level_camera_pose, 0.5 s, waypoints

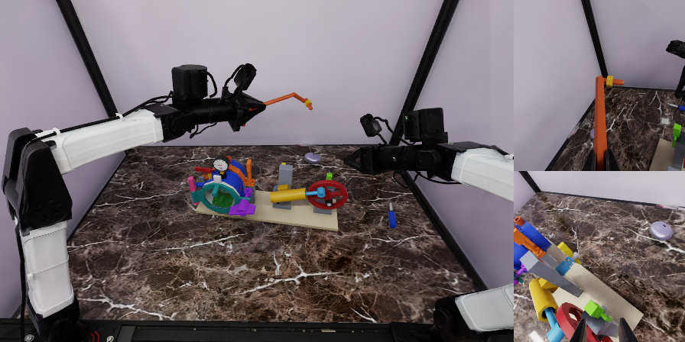R 244 419 534, -58 51 63, 81 29 50, 24. L 3 292 605, 88 15 46, 42 23 -88, 9. Camera 634, -1 65 76, 100 2 0
R561605384442551563581529550024 L501573401588515546542523412009

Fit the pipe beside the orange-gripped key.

R572608368432555548571535561024 L497585403593531522518516403000
